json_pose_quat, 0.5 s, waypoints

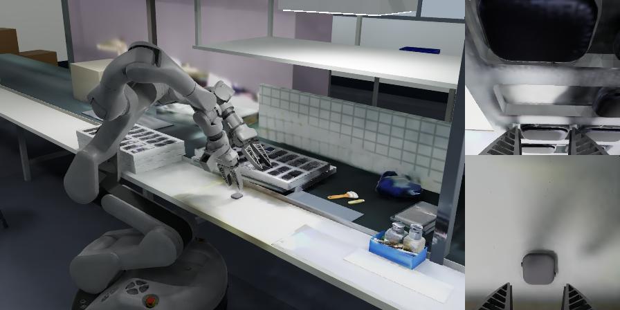R 393 22 60, 17 39 -91, -92 39 0, 46. L 478 117 114, 69 -30 -66, 40 92 0, 44. Camera 974 -1606 810, -32 88 -34, 94 34 0
{"right": {"position": [0.393, 0.022, 0.060], "rotation": [0.182, -0.538, 0.814, 0.119], "gripper": 0.046}, "left": {"position": [0.478, 0.117, 0.114], "rotation": [0.405, 0.183, 0.892, -0.085], "gripper": 0.044}}

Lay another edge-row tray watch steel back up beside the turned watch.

{"right": {"gripper": 0.047}, "left": {"position": [0.479, 0.118, 0.113], "rotation": [0.406, 0.184, 0.892, -0.084], "gripper": 0.037}}
